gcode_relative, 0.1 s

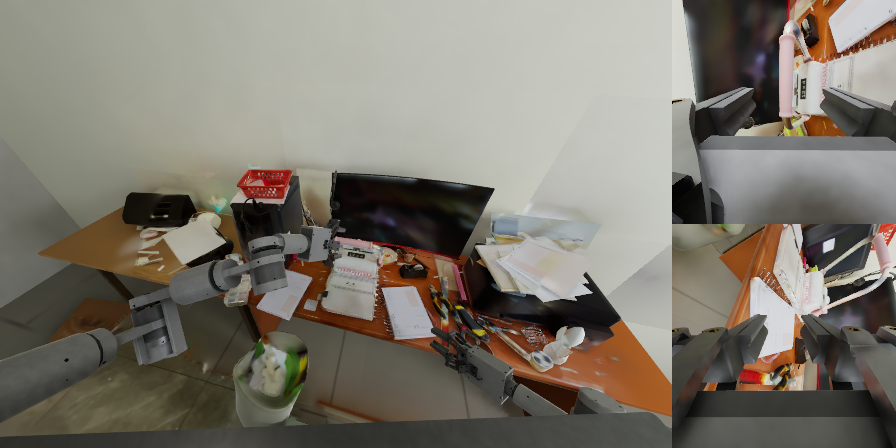R 446 -339 99, 79 48 -39, 43 3 90, 38. L 663 -36 326, 64 -49 -59, -60 16 -79, 73. Base. Camera 97 1 845, 79 -3 -61, -3 -100 1

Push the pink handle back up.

M2
